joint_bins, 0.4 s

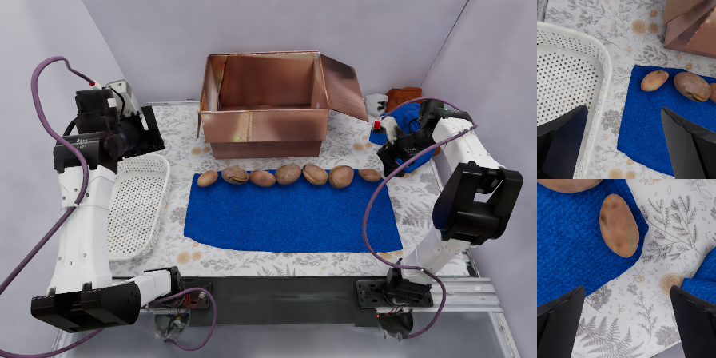R joints -12 102 83 -58 -25 -65, 364 -344 117, 28 36 -89, 82 -57 3, 76. L joints 7 70 85 -55 0 -6, 312 340 306, 76 10 -65, 19 -98 8, 69. Camera -126 23 852, 51 2 -86, 0 -100 -2

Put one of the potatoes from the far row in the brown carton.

133 146 135 123 126 102 207 154 119 125 119 130 135 191
